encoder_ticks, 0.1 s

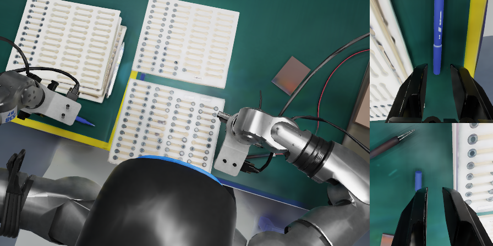R joints -69 -53 68 -23 -22 -13 81, 210 -79 49, 3 1 -100, 9 100 1, 15. L joints -27 119 -59 -15 -9 -2 -41, 151 342 46, 0 11 -99, -99 11 1, 23. Camera 100 5 688, 16 5 -99, 28 -96 0
1268,1448,2824,1790,1801,1902,2970,15,1739,3397,1381,1880,1941,2030,1579,23

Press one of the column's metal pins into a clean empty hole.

1281,1560,2905,1648,1699,2079,3030,14,1703,3459,1408,1887,1885,1971,1519,24
